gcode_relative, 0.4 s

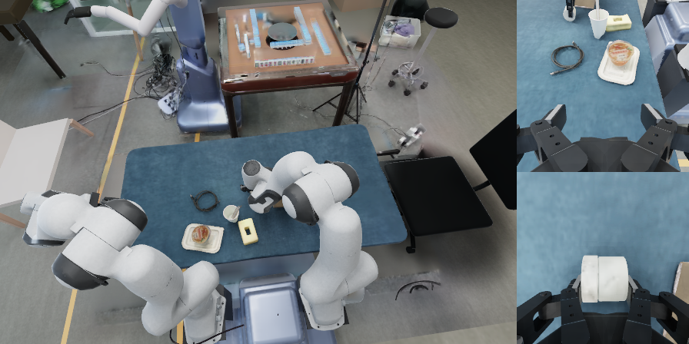R 493 -17 38, 19 -2 -98, 3 -100 2, 44. L 340 527 221, 1 -71 -71, -100 -3 1, 85. Camera -101 -3 1233, 50 -3 -86, -11 -99 -3

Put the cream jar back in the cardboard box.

T1 G91 G1 X-1.5 Y-1.0 Z29.9 A0.0 B0.2 C0.0 S40.2
T2 G91 G1 X0.0 Y0.0 Z0.0 A0.0 B0.0 C0.0 S85.0
